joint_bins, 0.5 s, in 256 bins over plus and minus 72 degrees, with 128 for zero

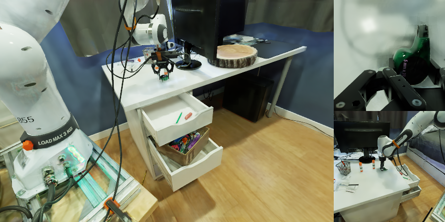R joints -1 47 19 -95 -22 138 -17, 649 185 17, 0 0 -100, -73 69 0, 50. Camera -26 -501 438, 57 58 -58, 67 -74 -9

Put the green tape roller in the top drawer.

109 98 132 83 131 143 124 29
